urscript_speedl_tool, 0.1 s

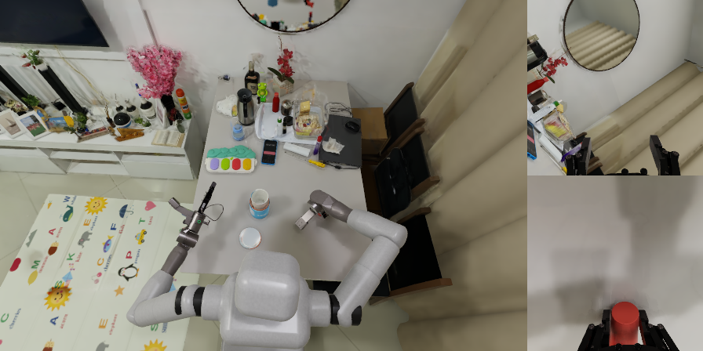R 306 1293 553, 25 95 20, -60 -2 80, 32. L -218 1069 590, 42 -40 81, 19 -84 -51, 70. Camera 1313, 1 86 51, 100 -1 0

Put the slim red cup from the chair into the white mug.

speedl(in_tool([-0.005, 0.004, 0.002, 0.05, 0.04, 0.01]), a=5) # right
rq_move(255) # right
speedl(in_tool([0.000, 0.000, 0.000, 0.00, 0.00, 0.00]), a=5) # left
rq_move(0) # left
